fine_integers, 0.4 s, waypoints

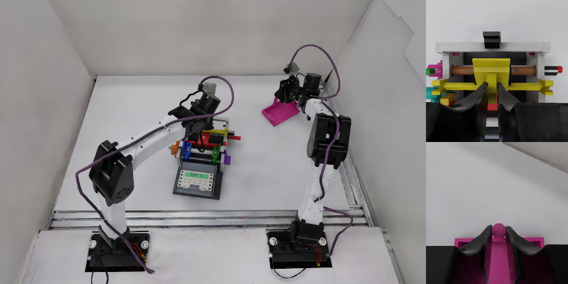R 609 -313 95, 78 48 -41, 52 -85 0, 16. L 406 10 168, 74 -10 -66, -14 -99 -1, 12. Camera -170 -14 946, 53 -1 -85, -1 -100 0
60907,-31303,9504,-23229,-6529,-15036,1557,40561,1007,16806,28142,-2116,12662,1205

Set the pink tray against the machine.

60963,-31321,9584,-23275,-6578,-14930,0,41638,729,16474,29144,-2257,10048,546
